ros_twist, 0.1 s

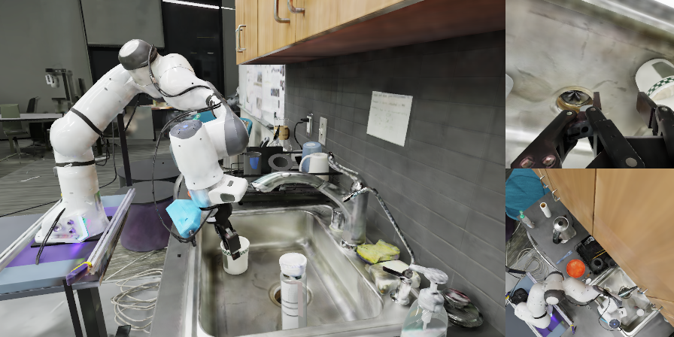R 459 -377 133, 27 10 -96, -25 97 2, 45. Camera 374 -1026 556, 20 93 -30, 98 -21 -1

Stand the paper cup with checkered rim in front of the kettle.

twist: {linear: {x: 0.043, y: 0.141, z: -0.028}, angular: {x: 0.00, y: 0.00, z: -0.68}}
gripper: {position: 0.045}
